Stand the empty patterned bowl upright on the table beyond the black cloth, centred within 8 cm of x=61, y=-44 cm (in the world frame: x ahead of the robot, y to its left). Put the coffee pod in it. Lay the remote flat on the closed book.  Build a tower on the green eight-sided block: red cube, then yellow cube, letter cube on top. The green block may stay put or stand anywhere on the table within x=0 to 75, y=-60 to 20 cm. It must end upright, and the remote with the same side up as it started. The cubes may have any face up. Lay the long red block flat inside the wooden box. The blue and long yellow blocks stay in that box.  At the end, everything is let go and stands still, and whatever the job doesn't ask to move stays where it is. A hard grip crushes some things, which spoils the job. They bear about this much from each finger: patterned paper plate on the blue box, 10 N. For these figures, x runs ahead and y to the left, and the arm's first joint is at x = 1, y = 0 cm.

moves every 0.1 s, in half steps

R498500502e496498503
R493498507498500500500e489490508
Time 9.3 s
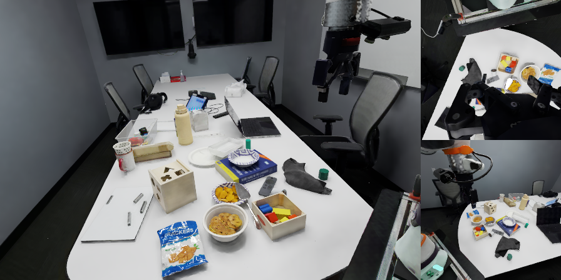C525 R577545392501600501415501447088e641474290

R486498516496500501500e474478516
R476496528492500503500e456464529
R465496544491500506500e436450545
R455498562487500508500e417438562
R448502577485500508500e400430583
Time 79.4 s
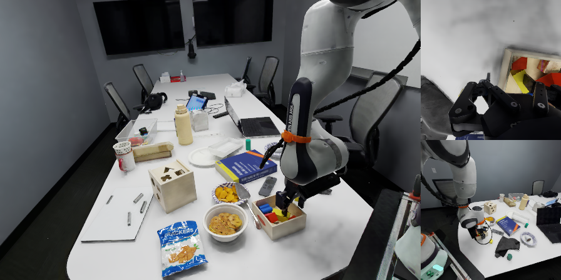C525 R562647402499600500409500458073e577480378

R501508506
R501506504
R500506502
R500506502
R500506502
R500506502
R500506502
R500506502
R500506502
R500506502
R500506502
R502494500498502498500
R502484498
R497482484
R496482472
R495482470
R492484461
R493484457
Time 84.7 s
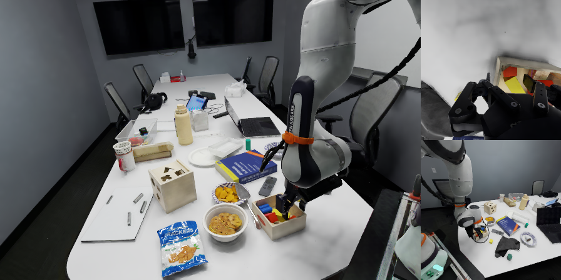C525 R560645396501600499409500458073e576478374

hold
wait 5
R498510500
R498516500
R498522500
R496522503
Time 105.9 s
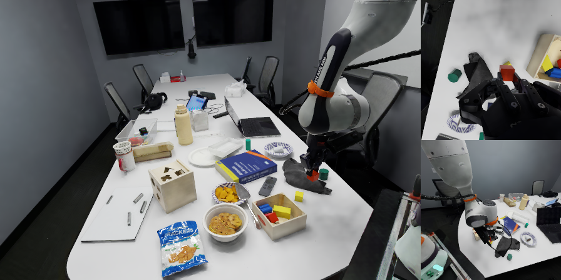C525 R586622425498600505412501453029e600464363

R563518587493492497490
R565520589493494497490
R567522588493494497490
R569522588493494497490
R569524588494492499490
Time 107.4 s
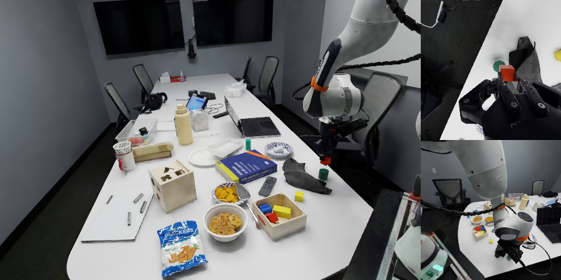C525 R613628456501600500412501452029e605475383

R508542515496494503490
R508544515496494503490
R508544515498494502490
R507546517498494502490
R503542518498494502490
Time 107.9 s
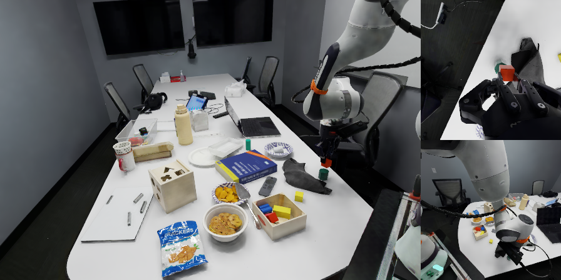C525 R614631456502600499412501452029e605477385

R501536518500494502490
R501532516501494504490
R500528514501494504490
R500526514501494504490
R500526514501494504490
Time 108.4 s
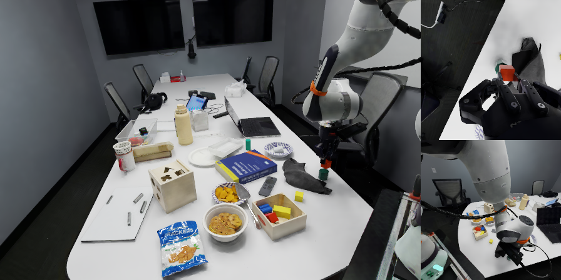C525 R614633457501600498413500451029e606479387

R500524514
R502518510
R499510508
R499504504
hold
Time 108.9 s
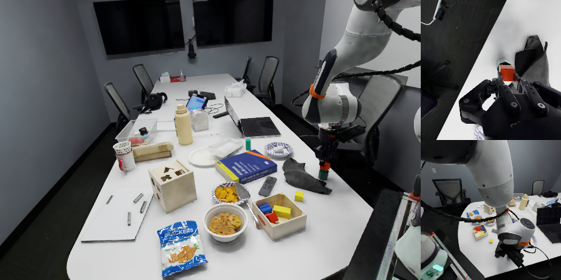C525 R614636459500600499414499449029e607481389

R498494498
R500494498
R501494496
R501494496
R501494496
R499494496
R501494496
R501494496
R501500496
R501508496
R501514494
R501516496
R501516496
R502514498
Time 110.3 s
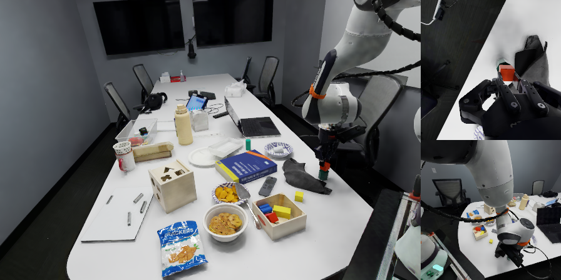C525 R614636458500600499414500450029e607481389

R502514500
R500514500
R500514500
R500512500
R500510500
R500506502
R501502504
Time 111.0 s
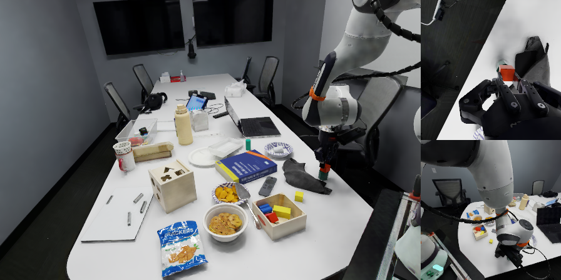C525 R614638458500600499414500449029e607482390

R499500504
R499498504
R499498504
hold
hold
hold
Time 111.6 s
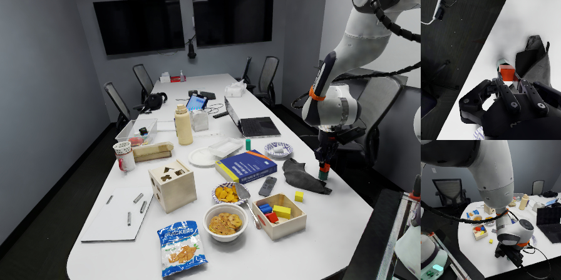C525 R614638458500600499414500449029e607482390

hold
hold
R500502498500500500524
R500502500500500500524
R500500500500500500524
R500500500500500500515
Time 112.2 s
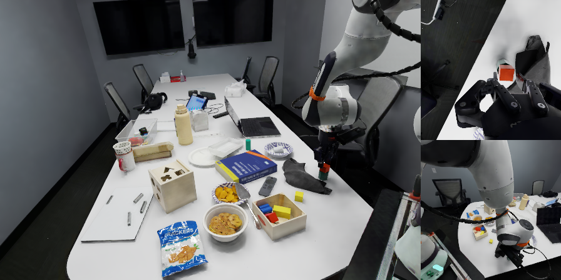C525 R614638458500600499414500449050e607482390

R500500500500500500506
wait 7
R500476500
R502452500
R486444486500488500500
R470440466502474500500
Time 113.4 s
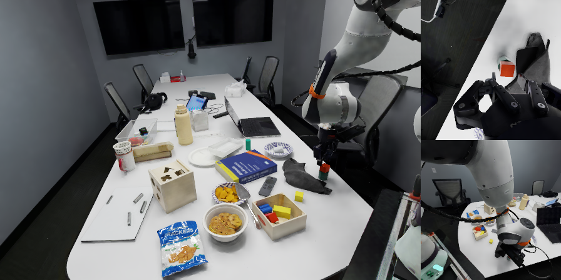C525 R614635460500600501415500447053e606481389

R450456441500468498500
R435472421502468498500
R430484416504470497500
R430492416506470497500
R432494418506470497500
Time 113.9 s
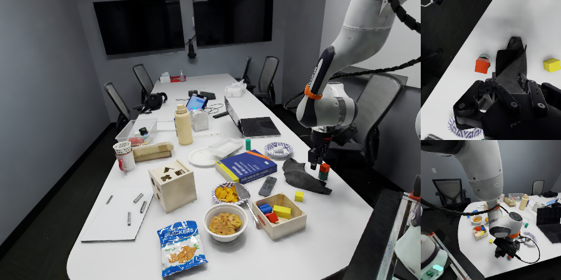C525 R601634450499600502426500433053e603477384

R435496421506470497500
R435496423506470497500
R435496423506470497500
R435496425504470497500
R440500431504470497500
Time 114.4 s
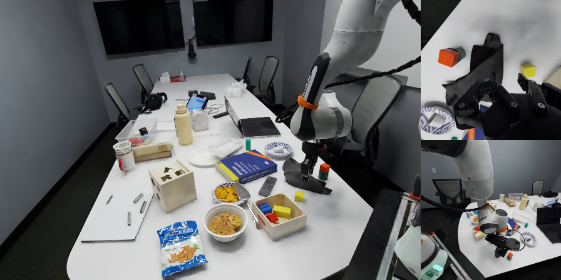C525 R587637437499600503438501421053e598476382

R448502440502472498500
R457504448502476498500
R467506459502478498500
R474506466502482498500
R484504476502486498500
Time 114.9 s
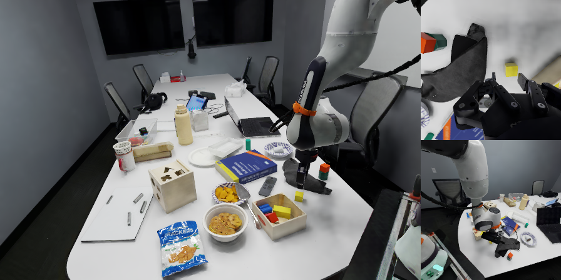C525 R579639430499600502448501414053e594476382

R491510481502486498500
R494512487502486498500
R496516487502486498500
R494518487500486498500
R492518489500484498500
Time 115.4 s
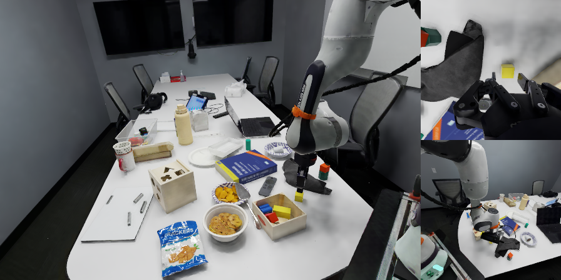C525 R578642427499600501454501411053e593478383

R491518491500484498500
R491512495502488498500
R494508499502492498500
R496504501502494498500
R498502502502494498500
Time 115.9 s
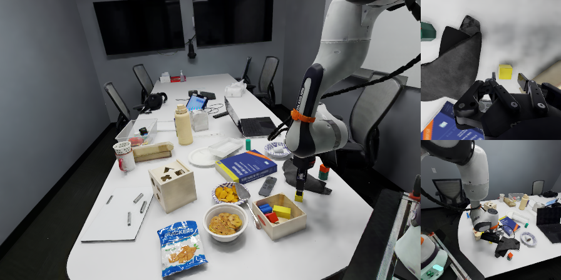C525 R576644426499600500457500410053e592479384

hold
hold
hold
hold
hold
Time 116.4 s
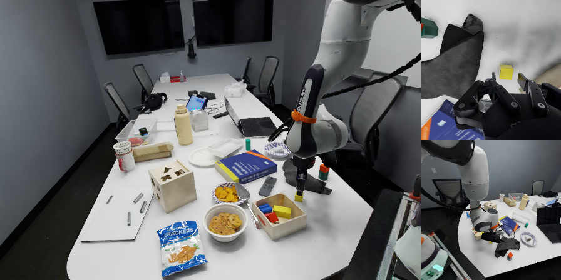C525 R577644427500600501461501408053e592479384

hold
hold
hold
hold
hold
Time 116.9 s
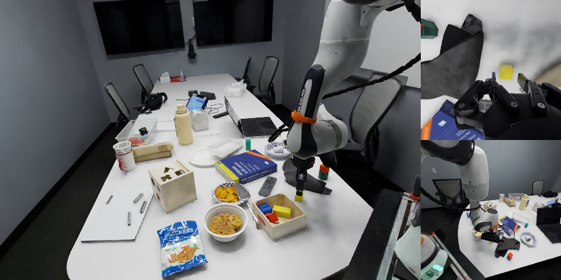C525 R576644427500600501460501409053e591479384

hold
R500508498
R500516498
R499522496498502500500
R500524498
R498524500
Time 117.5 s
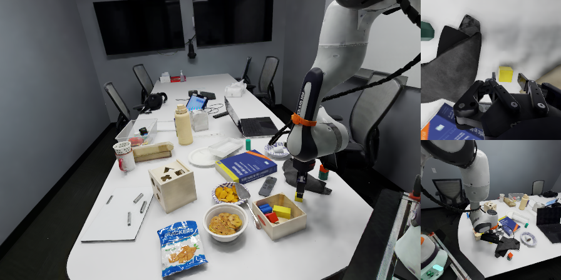C525 R577646426501600501459501409053e591481386

R496524503498502500500
R496524503
R496518503
R496512503
R496506503
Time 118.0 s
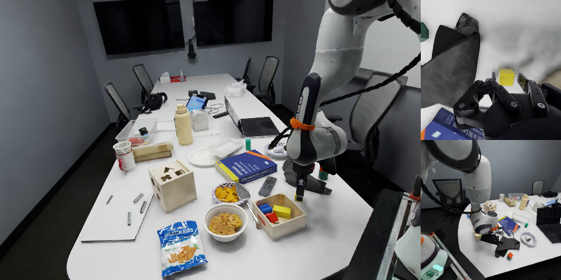C525 R577649426501600500458500409053e590484388

R496502503
R496500503
hold
hold
hold
hold
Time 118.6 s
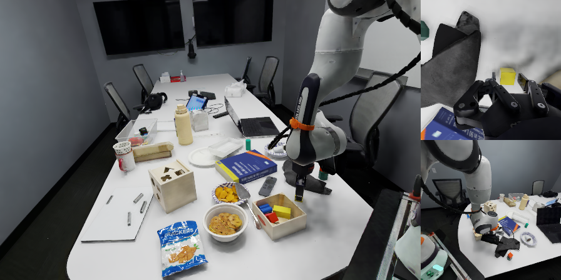C525 R576650426501600500458500409053e590484388

R500500498498500500460
R500500498498500500460
R500500498498500500460
R502500500498500498461
R502500500498500498471
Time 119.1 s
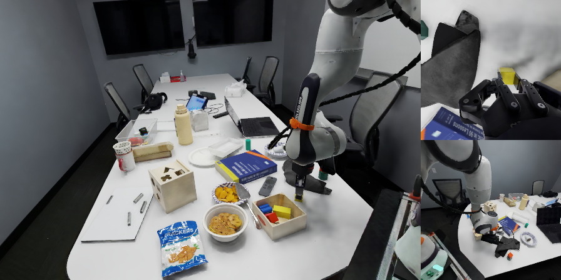C525 R576650426500600500458500409030e590484388

R502500498498500498471
R502500498498500498471
hold
hold
hold
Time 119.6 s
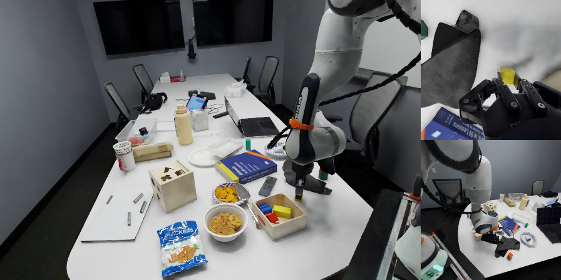C525 R576650426501600500458500409030e590484388

hold
R504476497502500500490
R506452499504500501490
R522436511506514501490
R540424520507526503490
R560424531506530501490
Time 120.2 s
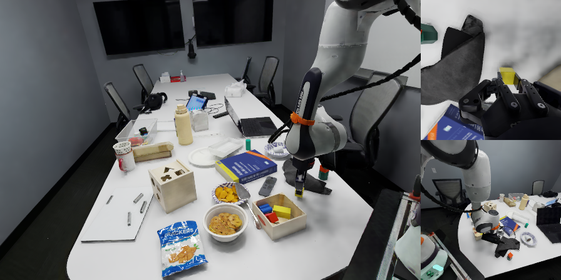C525 R578645430500600502452501412030e592481386

R573428539504528501490
R578434542504524501490
R576440544502524502490
R574444547502526502490
R573448551502526500490
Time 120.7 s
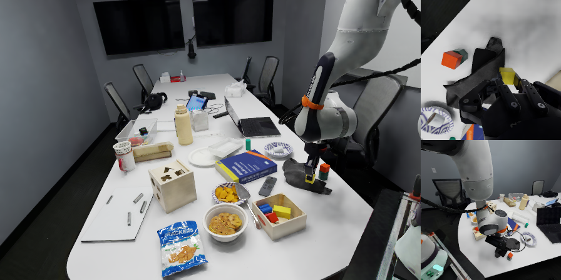C525 R592636439500600503438503421030e601475382

R570450556500526500490
R568450556498526500490
R568452556496526501490
R547462539498520500490
R545468537498520500490
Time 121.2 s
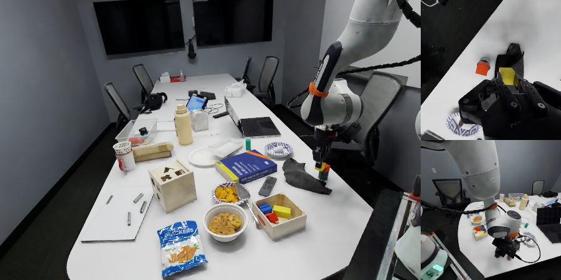C525 R605630449501600501427502431030e605474381

R538474532498520500490
R538478532498518502490
R537480530498516502490
R533486527498514500490
R526490520500512500490
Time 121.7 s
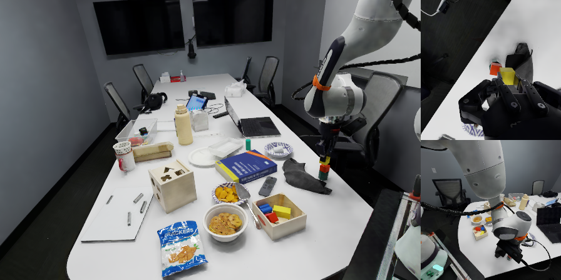C525 R612627454501600500421500439030e607474381

R517500517500512500490
R512508512500514500490
R512514512500516500490
R512516512500516500490
R514518514500516500490
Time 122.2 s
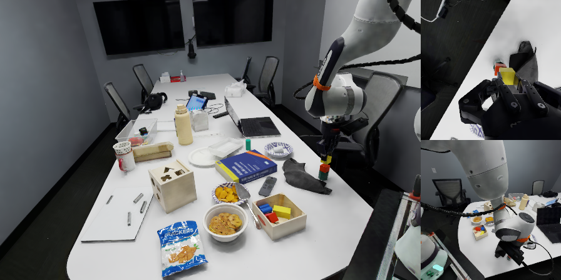C525 R614628456501600499416500445030e607475382

R512516514500514500490
R510510511500510500490
R508506509
R505502505
R503500506
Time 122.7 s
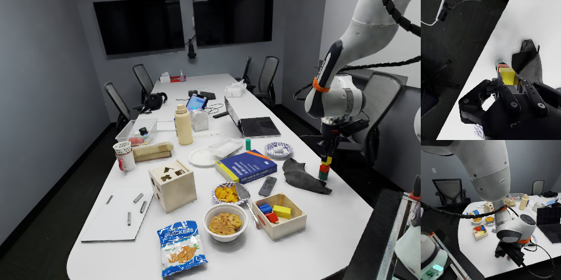C525 R615629457501600499414500449030e607476384

R503500504
R503500504
hold
hold
hold
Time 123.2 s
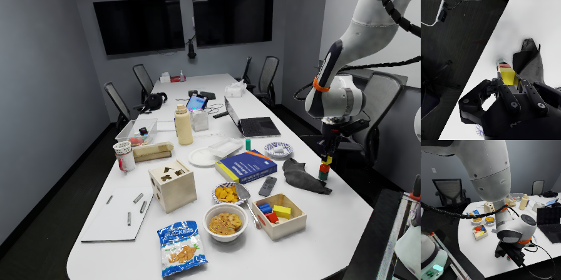C525 R615629457501600499414500450030e607477384

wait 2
R498506500
R498512500
R498518502
R498520502
R499516504
R497510505
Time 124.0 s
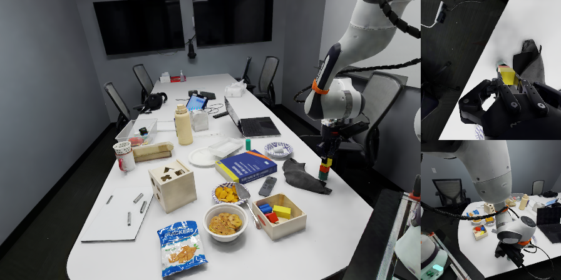C525 R616632457501600498413499450030e607478386

R497504507
R497500507
R497500507
R497500505
R497500505
R499500504
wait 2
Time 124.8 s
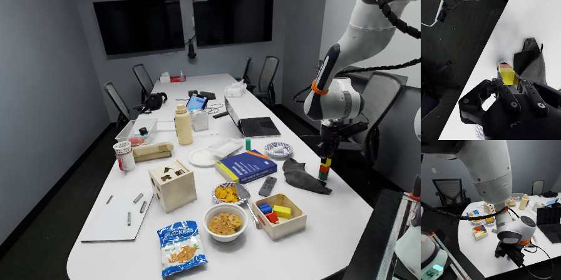C525 R615632458501600499413500450030e607478386

hold
hold
hold
hold
hold
R501500496500498500523
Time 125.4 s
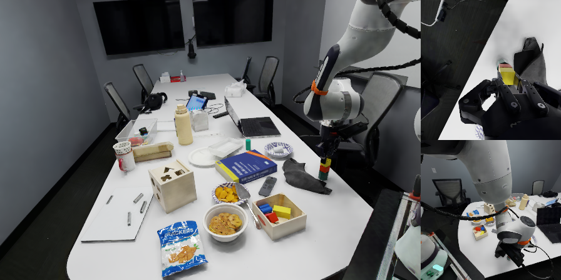C525 R615632458501600499414500450030e607478387

R502500498500498500523
R500498498500498500523
R500498498500498500515
R500498500500500500505
hold
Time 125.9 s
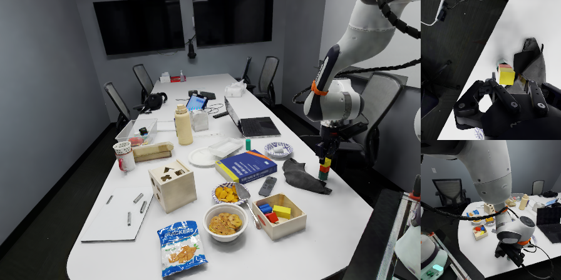C525 R615633457501600499414500449053e606478386

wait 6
R500474500
R500450502
R483444484491500495500
R467446461480502491500
R447460438478502489485
R435474425480504487485
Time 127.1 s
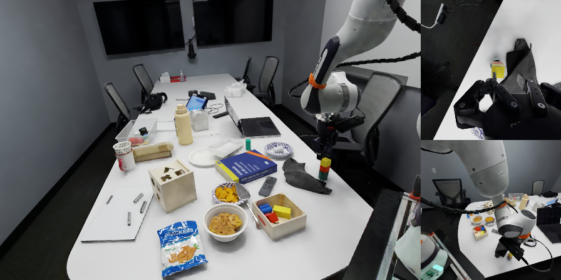C525 R609626455502600494414499449045e604475382

R432484418482504487488
R459488436486504488500
R463488437484504488500
R463488437482504487500
R454488430481506485500
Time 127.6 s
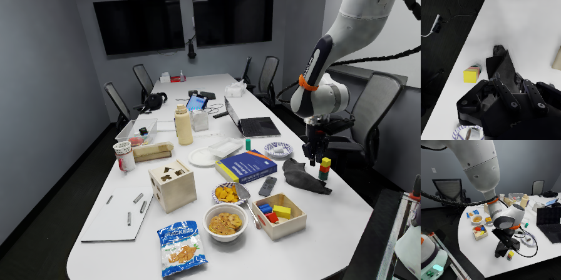C525 R597626444506599485414497449038e599473378

R467486447486504486500
R462486443486504486500
R460486440483504484500
R452488431481506485500
R465488447486504486500
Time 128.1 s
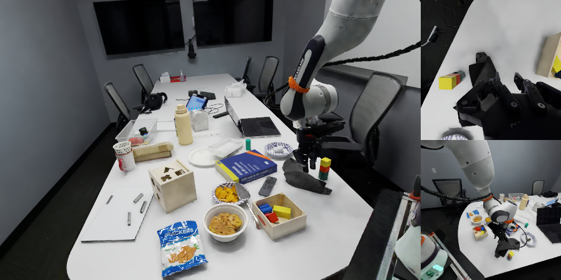C525 R587626434510597477413497450038e594472376

R461488446486504486500
R458488442485504484500
R449488435483504483500
R462486452488504486500
R458486452485504484500
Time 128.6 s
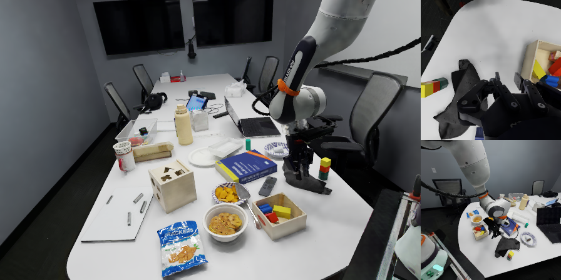C525 R577627423514594469413496451038e590472374

R455486449485504484500
R446488442483504483500
R459490458488504486500
R454492457485506484500
R450496451483506484500
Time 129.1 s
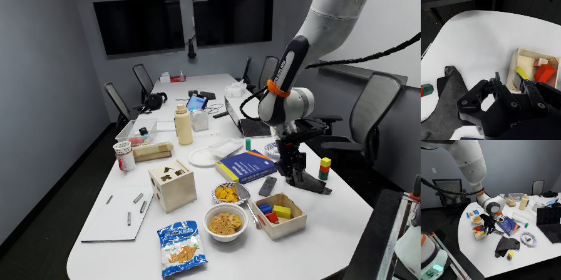C525 R568625414519590462413497451038e586472372

R438498445481508483500
R451502459486508486500
R446506456486506486500
R446506452483506484500
R436506444481508485500
